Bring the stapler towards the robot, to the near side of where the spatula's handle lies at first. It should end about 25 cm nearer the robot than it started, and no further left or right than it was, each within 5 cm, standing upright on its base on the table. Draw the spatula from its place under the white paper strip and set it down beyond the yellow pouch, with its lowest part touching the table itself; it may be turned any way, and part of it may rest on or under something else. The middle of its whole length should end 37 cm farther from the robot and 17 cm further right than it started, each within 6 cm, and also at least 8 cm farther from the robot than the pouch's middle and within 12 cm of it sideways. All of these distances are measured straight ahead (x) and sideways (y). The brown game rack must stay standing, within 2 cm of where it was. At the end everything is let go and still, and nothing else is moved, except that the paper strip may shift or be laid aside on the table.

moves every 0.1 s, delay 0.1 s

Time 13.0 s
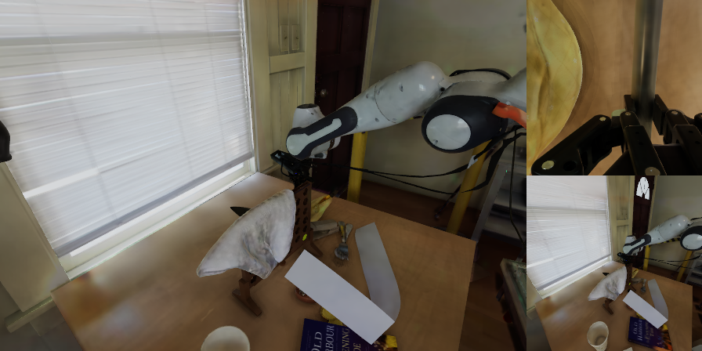C527 R529638476495599510445488583021e598534376

R496517510
R496516510
R496516510
R496516509
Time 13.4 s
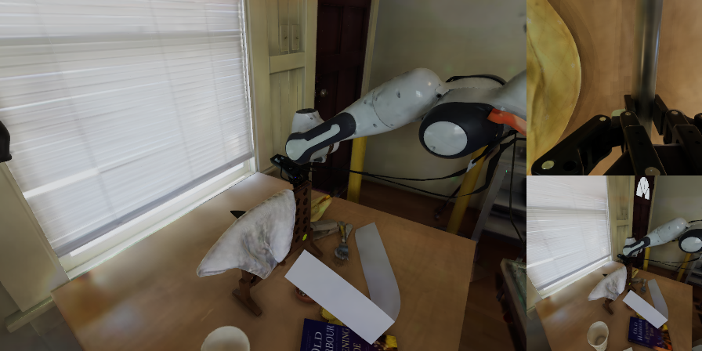C527 R528641476495599511445488583021e598537377

R496514509
R496511508501501502490
R496508508501501503490
R497507508501501503490
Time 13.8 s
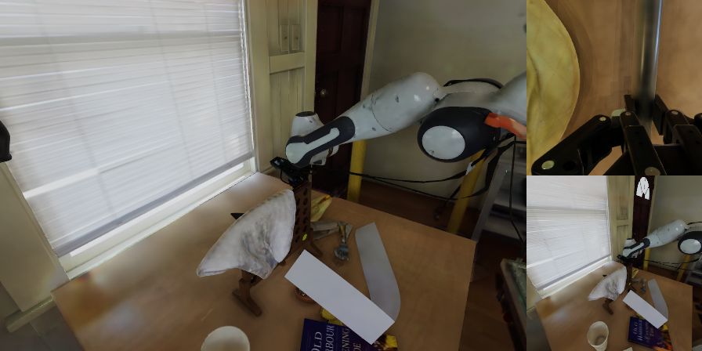C527 R528643476495599511445488583021e597539377

R497506508501501503490
R498507507
R498506506
R497505504
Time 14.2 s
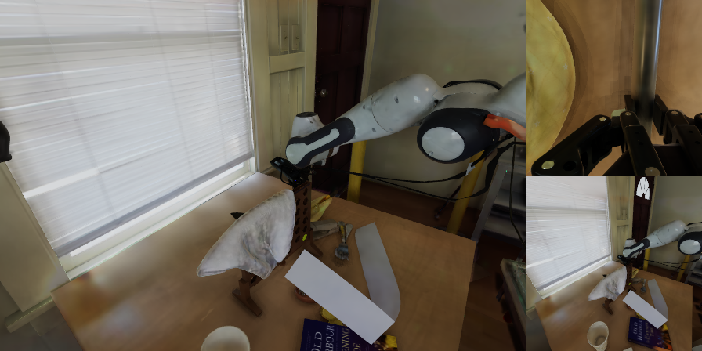C527 R529644478494599512446487583021e598540377

R496503502
R497501500
R497500499
R498499499
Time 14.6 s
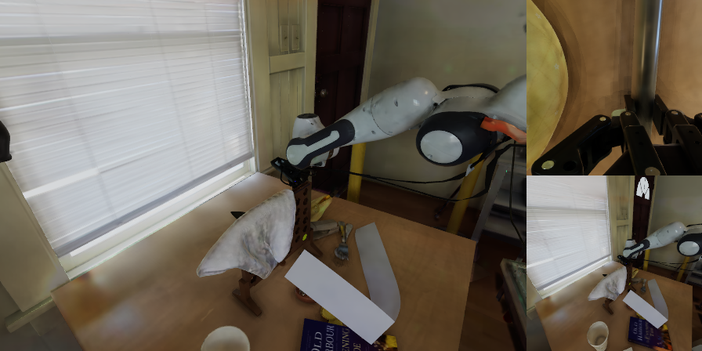C527 R528645479493599512446486583021e598541378

hold
hold
hold
hold
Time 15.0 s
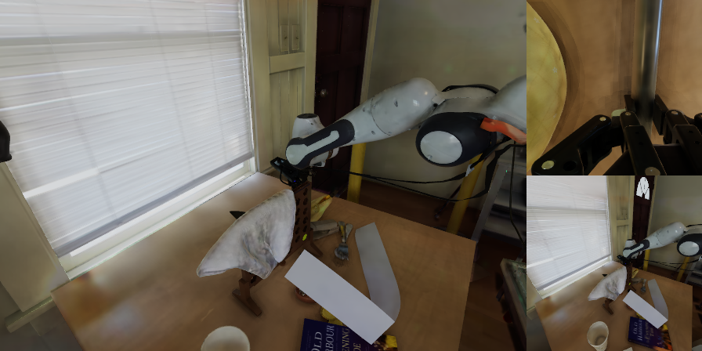C527 R527644479492599512447486583021e598541378

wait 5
R501499499500500499524
R501498499500500499524
R501497499500500499524
R501496499500500499515
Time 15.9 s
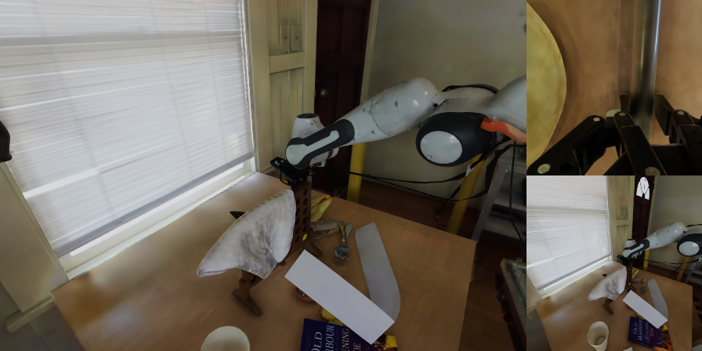C527 R527644479492599512446486583034e598541378

R502476498499500499507
R502457498
R503437496495501503500
R505425494492503505500
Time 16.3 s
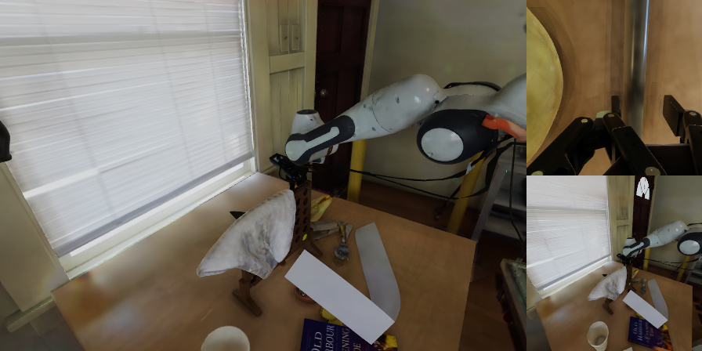C527 R526636480491599512447485583046e599537378

R512437479489503508500
R517455464488503509500
R519475454488502508500
R522493444489502506500
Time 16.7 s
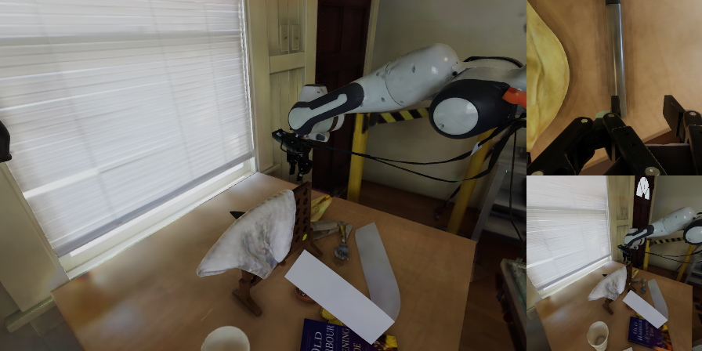C527 R527619477482598504452487587046e603525376

R522502440490501506500
R523507439492501506500
R524507438493502507500
R526506438493502507500
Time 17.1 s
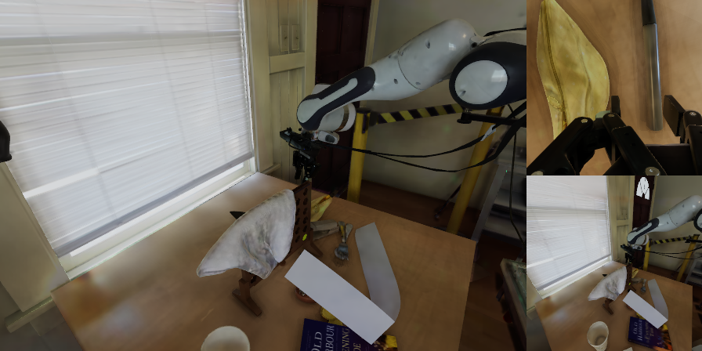C527 R530620463475597496454492589046e607513372

R527504438493502507500
R528503438493502507500
R528503439494502506500
R527503442494502506500
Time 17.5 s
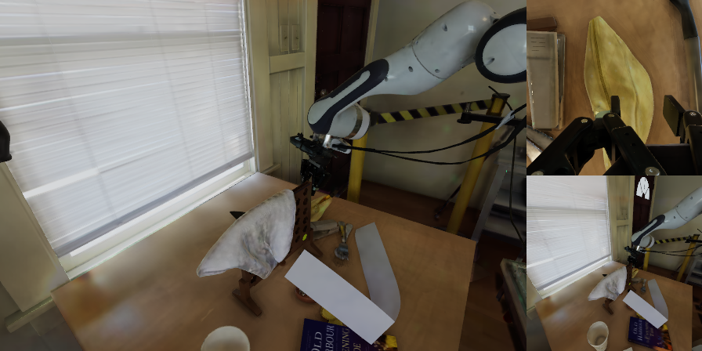C527 R535622448467594488457496590046e612504368

R523502454496501504500
R520501460497501504500
R518501466498501503500
R517501469498501503500
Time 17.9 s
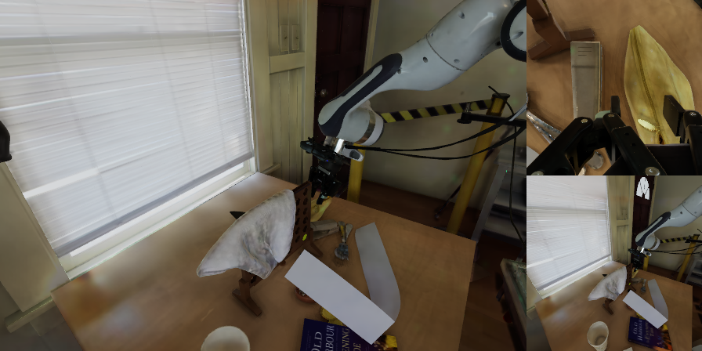C527 R538623438463591484459499591046e616498365

R516501472
R514501476499501502500
R513501479
R512501481
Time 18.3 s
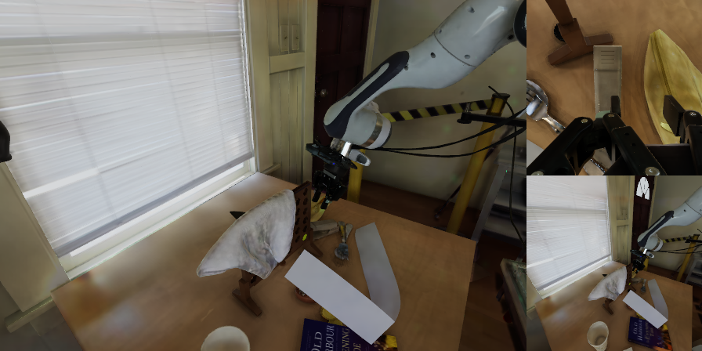C527 R540624432460590482459500591046e618495364

R512501483500501501500
R511501483
R511501484
R510501487
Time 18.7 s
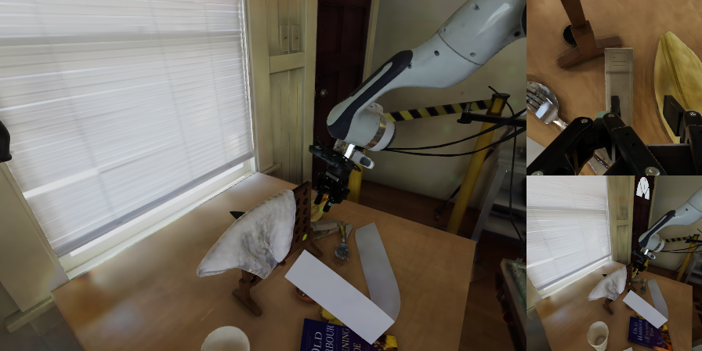C527 R541624429459589481460501592046e619494363

R509500489
R508500491
R508500493
R508500493
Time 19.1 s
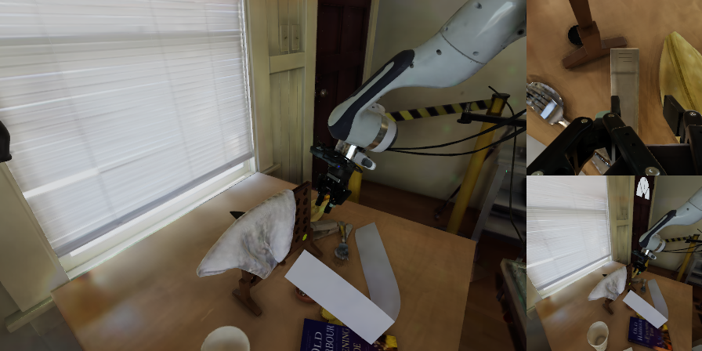C527 R542624428459589481460501592046e619493362

R508500494
R507500494
R505499495
R503499497
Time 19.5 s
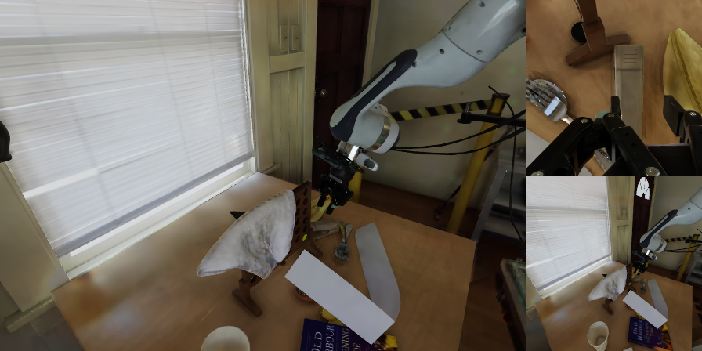C527 R543624426459589482460500592046e620492361

hold
hold
R499501502
R498501502
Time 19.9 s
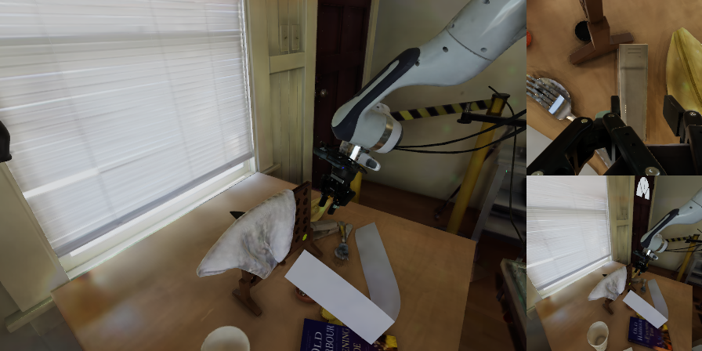C527 R544624426459590483460500592046e620492361

R498501502
R498501502
R498501502
R498501502
R498501502
R498501502
R492512498
R488521496499500501500
R485528494
R488525497
R491524499
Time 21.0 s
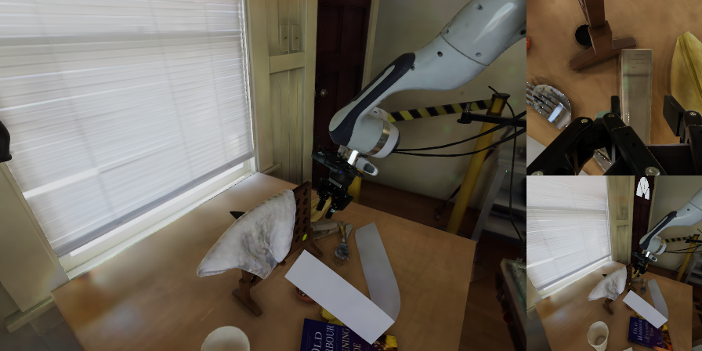C527 R541629424458589482460500592046e619494362

R493520501
R494518502
R494516502
R495514502
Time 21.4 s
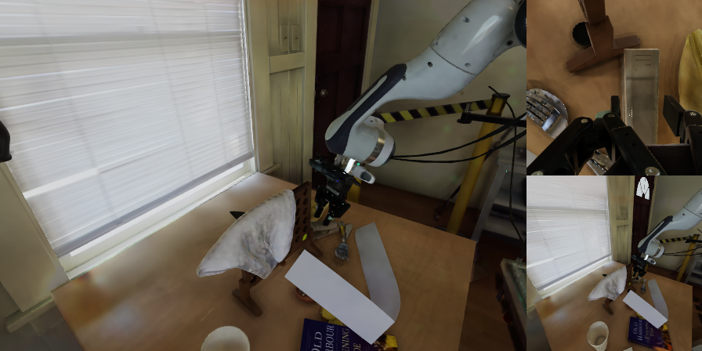C527 R540634423458589481460501592046e616497365

R495513502
R495512502
R495512501
R496511501
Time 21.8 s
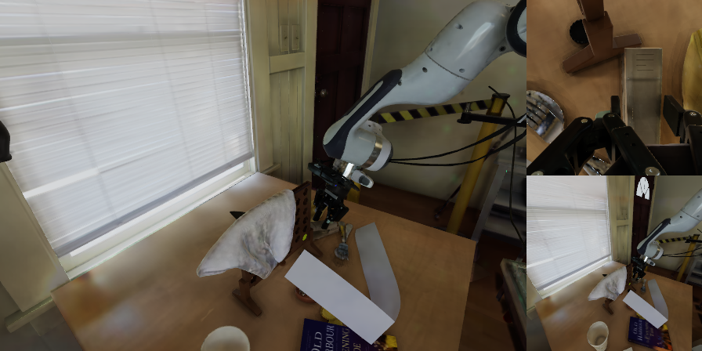C527 R539637423458589481460501592046e615498366

R497508502
R497506502
R498504503
R498503502
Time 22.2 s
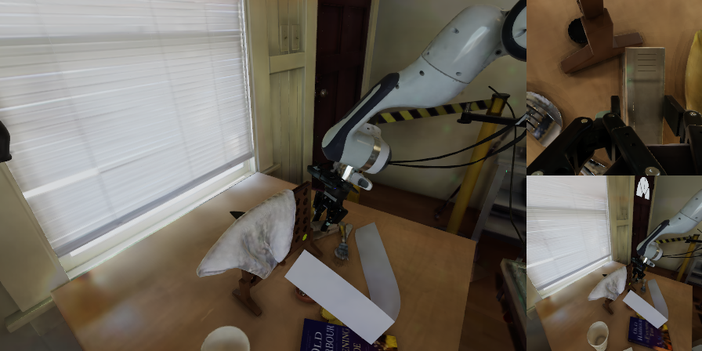C527 R538638423458589481460501592046e615500367

R498503502
R498503502
R499503502
R499502501
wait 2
